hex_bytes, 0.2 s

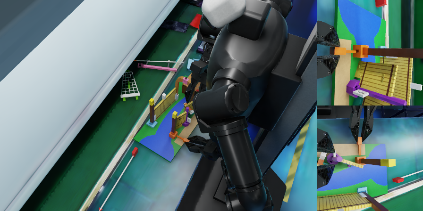R 139 1104 765, -32 86 -40, -79 -1 62, 20. L 130 1234 642, -71 49 50, 57 -1 82, 14. Camera 1265, 0 83 56, 100 0 0

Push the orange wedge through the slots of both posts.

800800800800800800C977FD7F580980381380CFFF
